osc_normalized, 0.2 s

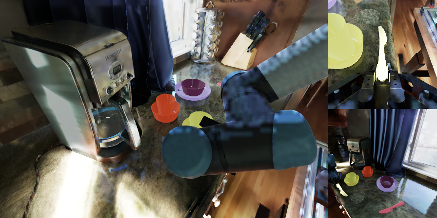R 330 192 25, 0 -67 -74, -100 0 0, 20. Camera 251 516 429, 54 -59 -60, -74 -67 -1

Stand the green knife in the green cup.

[0.001, 0.000, 0.029, 0.000, 0.000, 0.000, 1.00]
